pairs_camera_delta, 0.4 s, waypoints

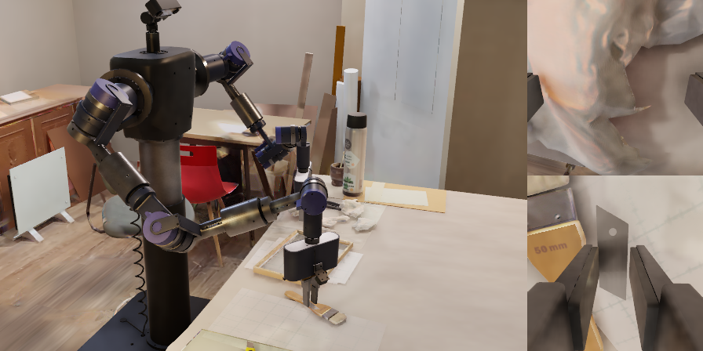R 120 322 1506, 0 94 34, -82 19 -53, 17. L 143 130 2110, 3 88 48, -19 48 -86, 80. Camera 876, 0 -94 -34

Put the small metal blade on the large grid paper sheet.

R: position x=+1 y=+36 z=+3 rotation rx=-0.4 ry=-0.2 rz=+0.0 grip=-17 | L: position x=-1 y=-1 z=-3 rotation rx=-0.1 ry=+0.2 rz=+0.2
